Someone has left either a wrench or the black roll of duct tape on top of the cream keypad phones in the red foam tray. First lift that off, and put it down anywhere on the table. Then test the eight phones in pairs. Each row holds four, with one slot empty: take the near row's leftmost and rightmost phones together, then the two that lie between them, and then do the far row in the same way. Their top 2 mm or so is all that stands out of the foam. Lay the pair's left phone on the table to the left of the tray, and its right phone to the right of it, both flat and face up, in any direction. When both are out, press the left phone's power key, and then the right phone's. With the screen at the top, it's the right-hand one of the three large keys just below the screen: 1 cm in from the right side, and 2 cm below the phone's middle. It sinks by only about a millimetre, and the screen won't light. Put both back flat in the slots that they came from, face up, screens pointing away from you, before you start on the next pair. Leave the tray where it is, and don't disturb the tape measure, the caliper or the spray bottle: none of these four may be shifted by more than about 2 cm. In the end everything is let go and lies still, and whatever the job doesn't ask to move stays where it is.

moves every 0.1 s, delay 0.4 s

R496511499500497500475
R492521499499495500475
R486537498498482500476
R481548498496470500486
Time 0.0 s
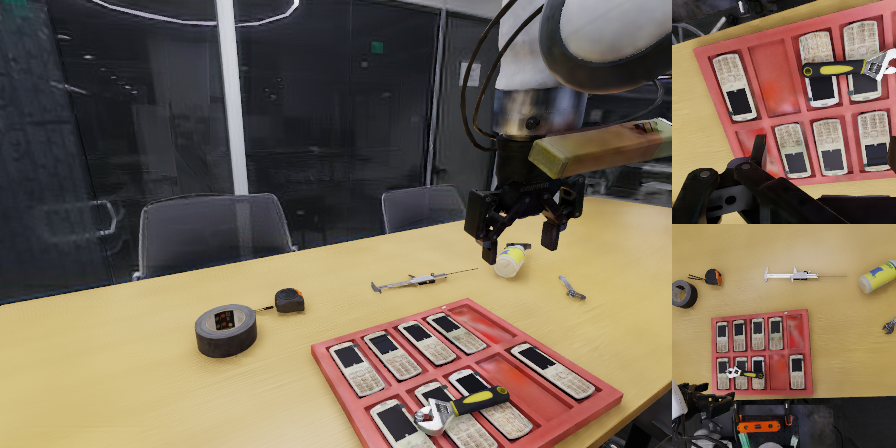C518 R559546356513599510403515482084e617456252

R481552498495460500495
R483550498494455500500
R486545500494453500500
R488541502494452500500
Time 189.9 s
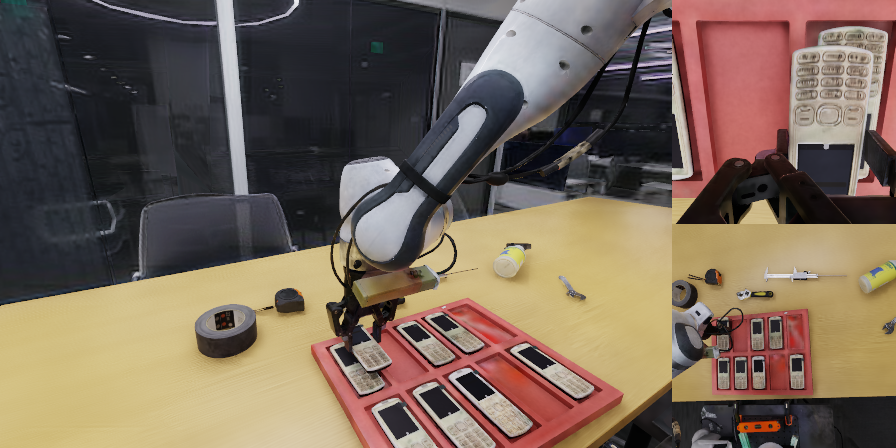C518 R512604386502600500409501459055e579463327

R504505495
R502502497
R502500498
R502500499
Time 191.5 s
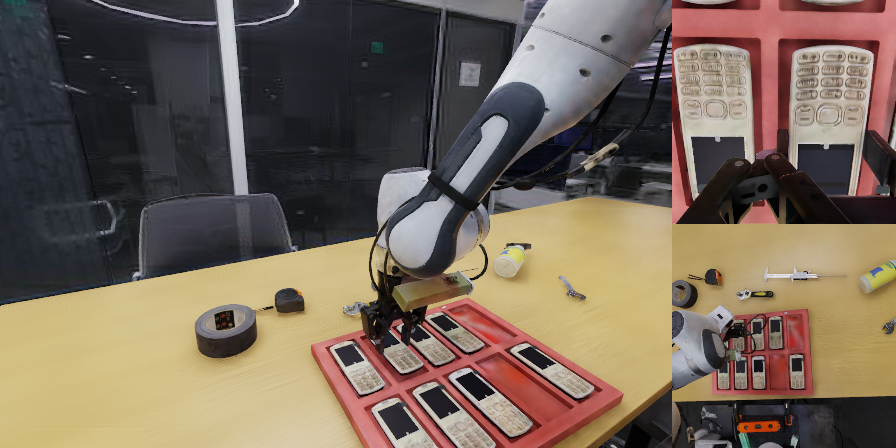C518 R524608389500600499409500458055e583462328

R499510501
R500511500
R499510501
R498509501
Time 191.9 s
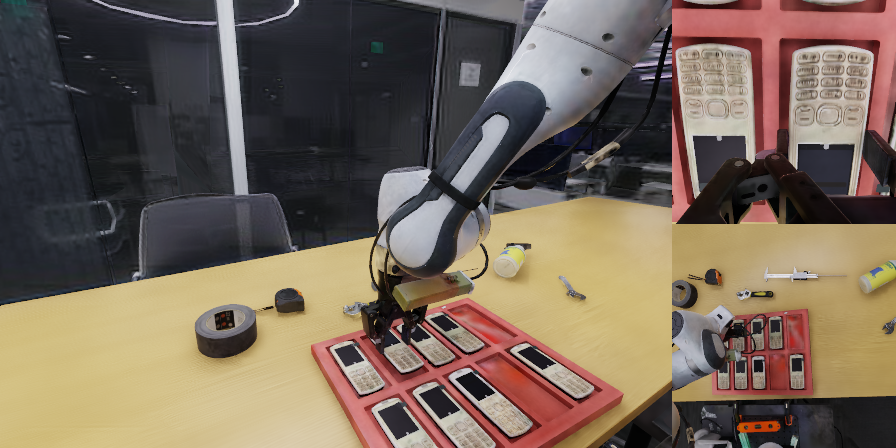C518 R525608389500600499409500458055e583462327

R498508502
R498508502
R498508502
R498507503
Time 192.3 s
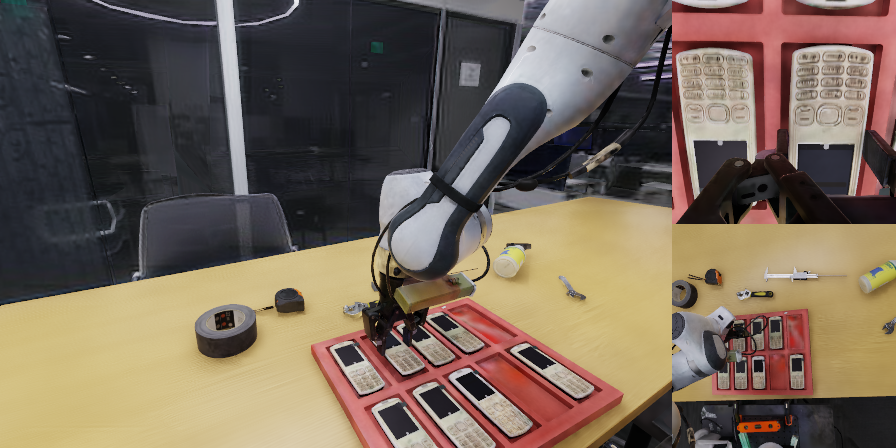C518 R525609388500600499409500458055e583462327

R498505503
R498503503
R498502503
R498500503
R499499502
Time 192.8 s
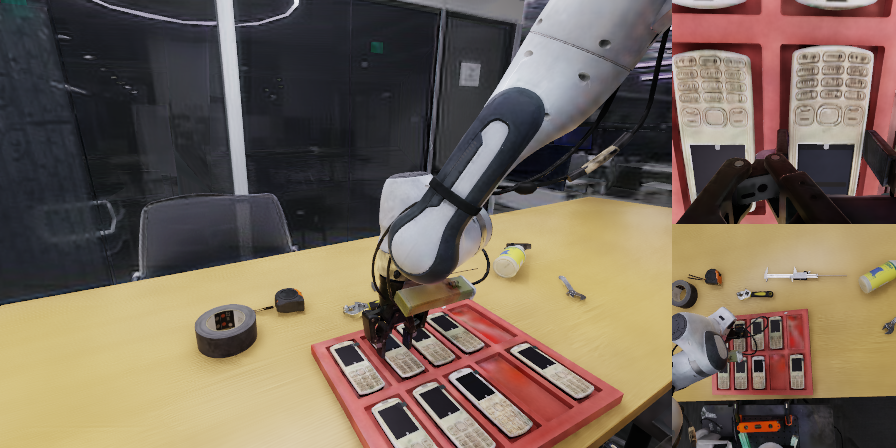C518 R525610388500600499409499458055e582463328

hold
hold
hold
hold
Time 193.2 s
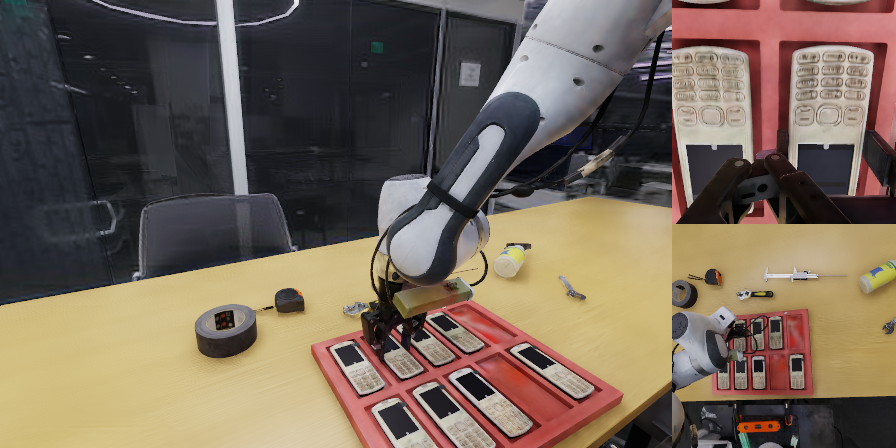C518 R524611389500600499410499457055e582463329

hold
hold
hold
hold
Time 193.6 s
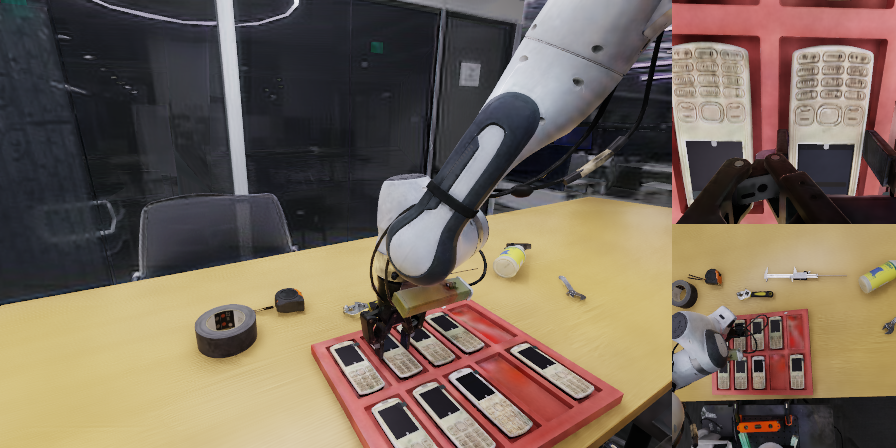C518 R524611389500600500410500457055e582464329

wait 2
R501499499500501500518
R501499499500501500518
R501489499500501500518
R501480499500500500512
R504459495
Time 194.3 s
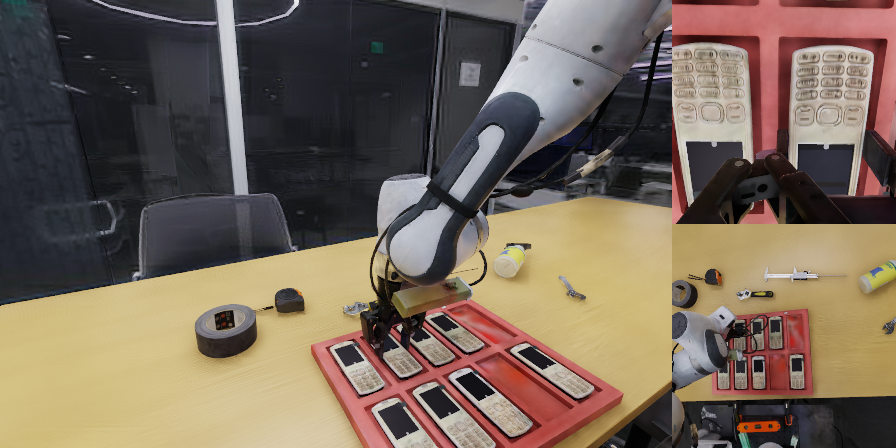C518 R524611389500600500409500458055e582463329

R506441490
R514423477500500501510
R523412465499500501510
R533409452499499501509
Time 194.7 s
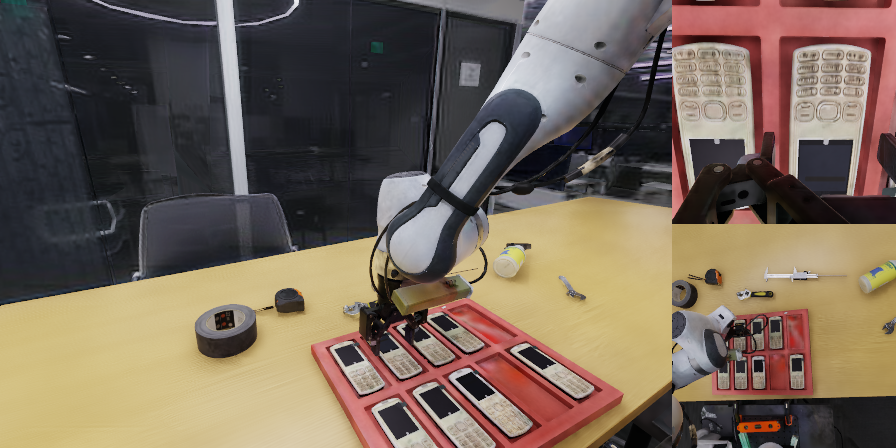C518 R524609389500600500409500458073e583462327

R539410445
R541418442
R541426442
R534443450501498503500
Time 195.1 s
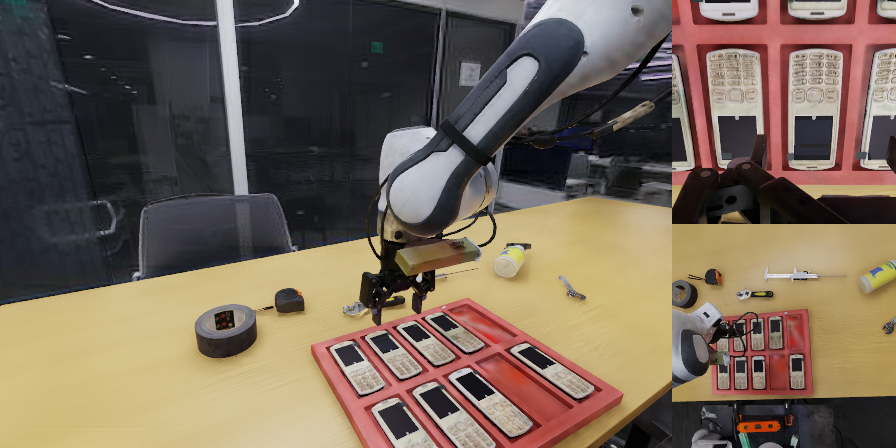C518 R526589386501600500409501460083e590454314

R527457457501498503500
R516477471500498503500
R508491481499498503500
R502501489498498503500
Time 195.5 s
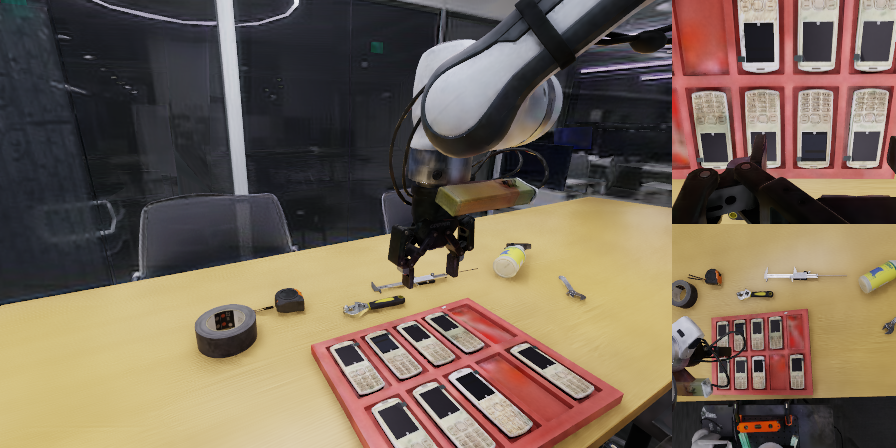C518 R537563373503600499408502460084e602447288

R499505493498498503500
R498505495498498503500
R497504495498498503500
R497503497499498503500
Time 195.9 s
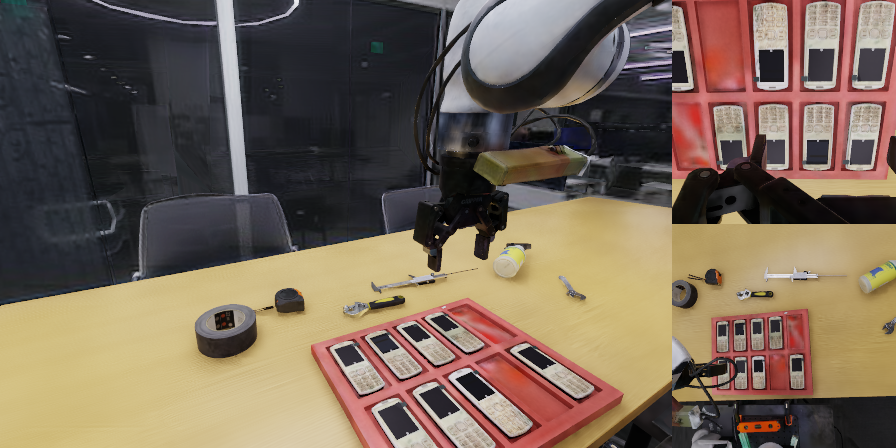C518 R542554365503600502408503460084e609448273

R498501499
hold
hold
hold
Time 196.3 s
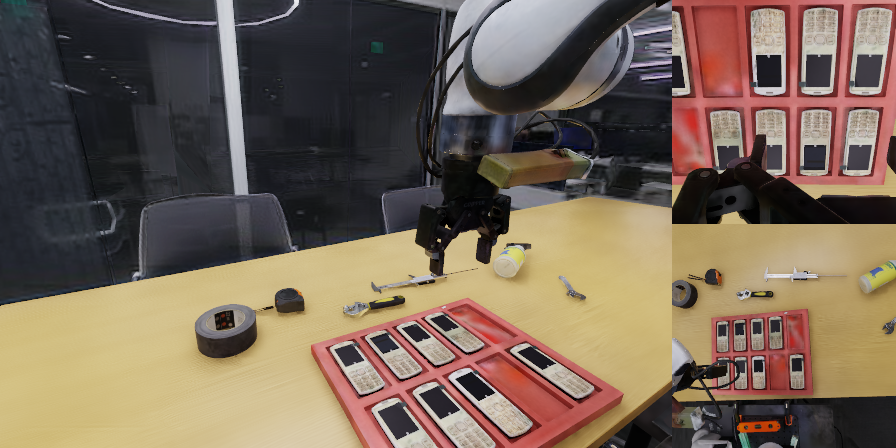C518 R542555364502600500409502459084e610448273

hold
hold
hold
hold
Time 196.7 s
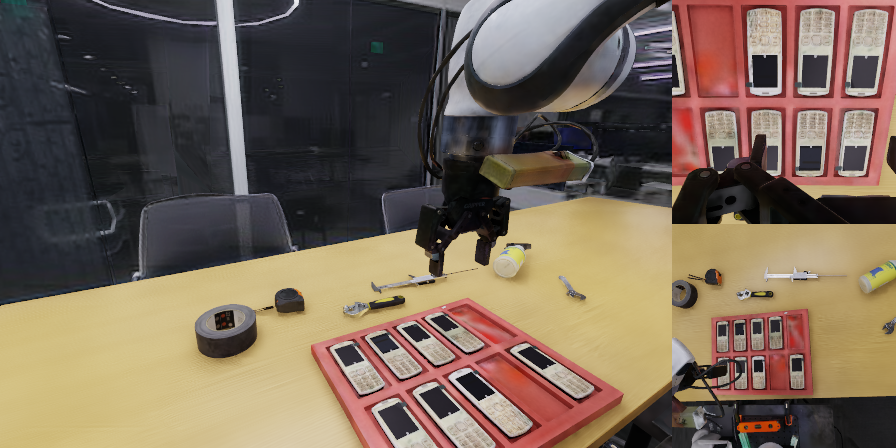C518 R542555364500600500409500458084e610448273

hold
hold
hold
hold
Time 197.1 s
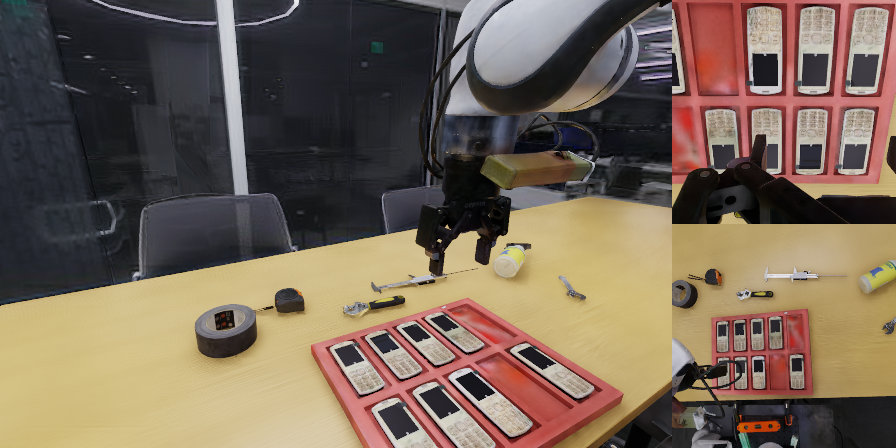C518 R542555364500600500409500458084e610448272

hold
hold
hold
hold
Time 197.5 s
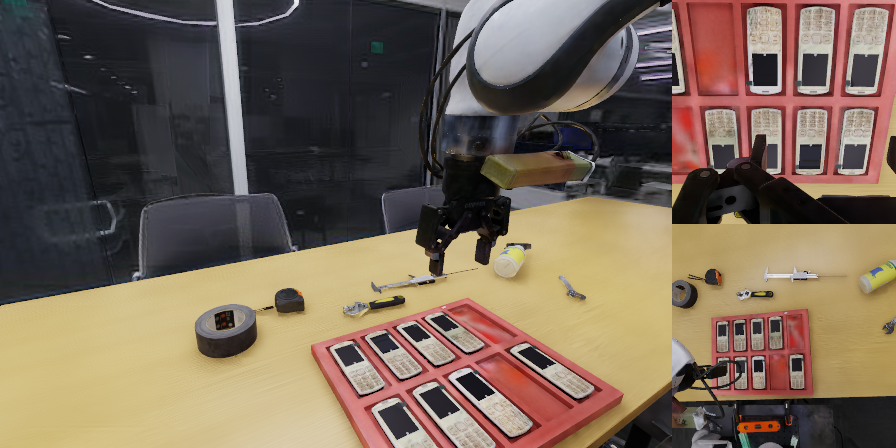C518 R542555364500600500409500458084e610448272

hold
hold
hold
hold
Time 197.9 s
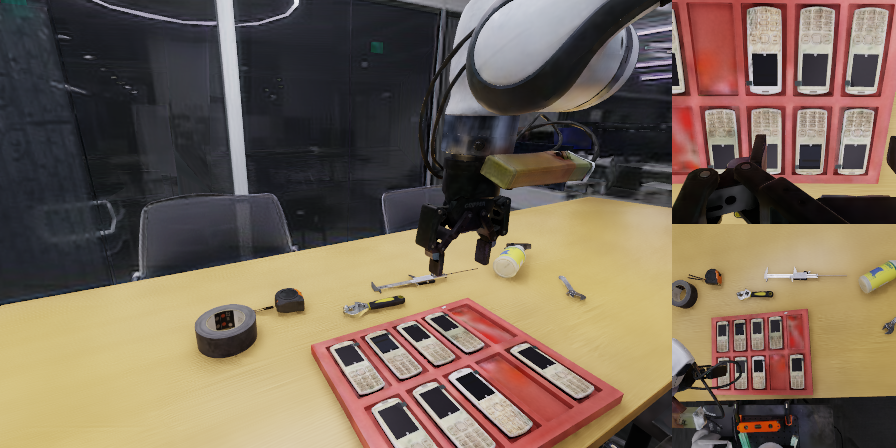C518 R542555364500600500409500458084e610448272

done
